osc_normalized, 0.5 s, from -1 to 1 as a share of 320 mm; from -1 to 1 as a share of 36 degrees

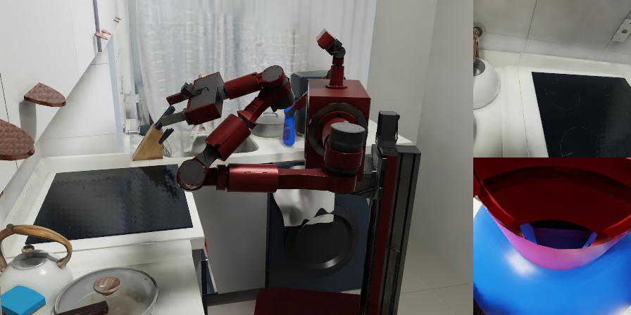R 164 -701 172, 70 -12 -71, -17 -98 0, 56. L 455 391 441, 94 -2 -34, 10 -94 33, 92. Camera 117 1487 723, 14 -93 -34, -99 -14 0

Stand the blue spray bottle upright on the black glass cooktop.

[0.000, 0.002, 0.033, -0.002, 0.001, 0.001, 0.68, 0.000, 0.000, 0.000, 0.000, 0.000, 0.000, -1.00]
